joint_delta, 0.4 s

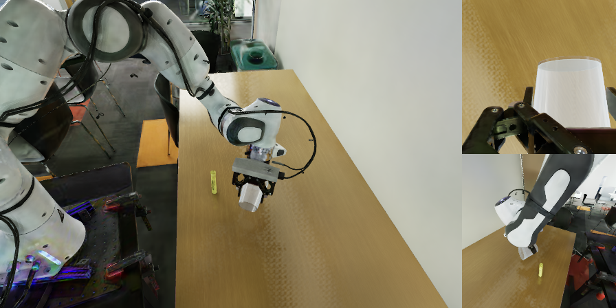R joints 27 49 -24 -104 9 136 -51, 576 -1 68, -21 -23 -95, -77 63 2, 77. Camera 324 -467 798, 25 67 -70, 94 -35 1

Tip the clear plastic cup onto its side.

R502547491539497492522501
